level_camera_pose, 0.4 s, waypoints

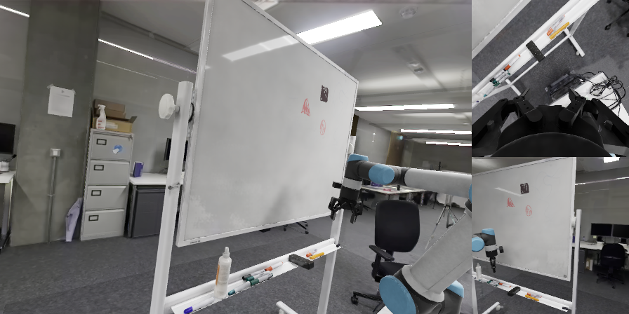R 528 270 1017, -3 100 7, 100 3 5, 85. Camera 568, 1 6 100, 99 -15 0
R632568504497600507600503505085

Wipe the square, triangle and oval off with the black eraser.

R620606523473590535584504554085
